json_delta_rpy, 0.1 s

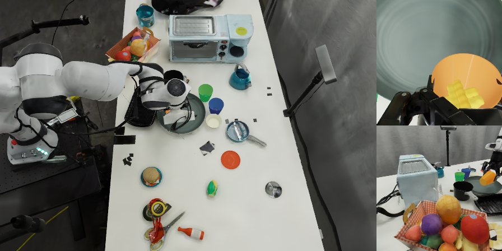R 628 -60 86, 3 32 -95, -98 18 3, 75. Camera 447 -711 1207, 17 42 -89, 93 -36 1

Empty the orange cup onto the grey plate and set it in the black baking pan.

{"arm": {"position": {"x": 4.1, "y": -2.4, "z": -1.6}, "rotation": {"roll": 3.1, "pitch": -0.7, "yaw": -0.1}, "grip": 0.40}}
